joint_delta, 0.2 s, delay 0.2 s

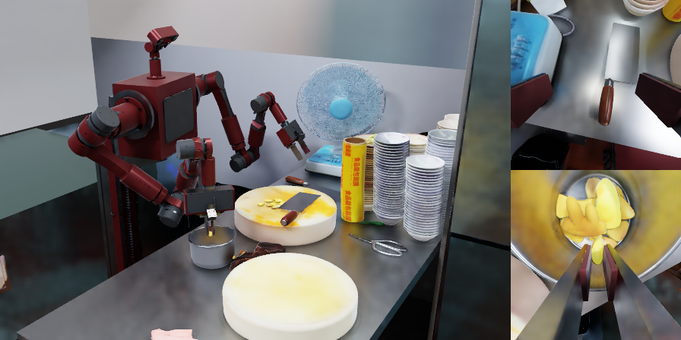R joints 132 -114 -67 -116 -55 137 6, 353 -318 89, 1 -2 -100, -81 -58 0, 12. L joints -108 -86 114 -143 2 126 -21, 471 414 141, 57 -2 -82, -4 -100 0, 92. Camera 1026 -1741 874, -32 88 -34, 94 34 0

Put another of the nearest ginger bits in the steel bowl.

R426487529518578413552488 L500500500500500500500499
